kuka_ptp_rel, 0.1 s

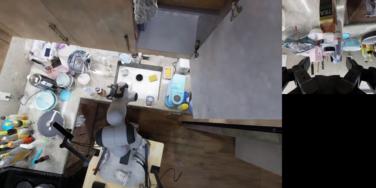R joints -6 -6 24 -159 97 122 -12, 339 282 254, 5 88 -46, -100 8 4, 77. Camera 162 -82 1532, 17 4 -99, 21 -98 0

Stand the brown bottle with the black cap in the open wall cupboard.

PTP_REL {A1 0.11, A2 0.51, A3 0.05, A4 0.14, A5 0.33, A6 -0.35, A7 -0.88}
GRIP(76.8)
